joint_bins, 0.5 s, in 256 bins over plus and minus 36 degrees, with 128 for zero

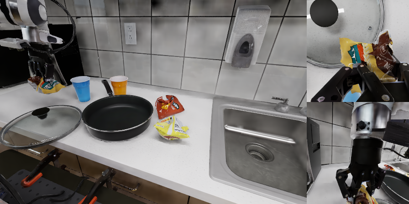R joints 12 19 25 -121 -2 131 43, 424 343 131, -17 3 -99, 12 99 0, 41. Camera 3 -312 370, 84 29 -46, 34 -94 1

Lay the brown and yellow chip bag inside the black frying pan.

108 72 129 63 158 138 82 120
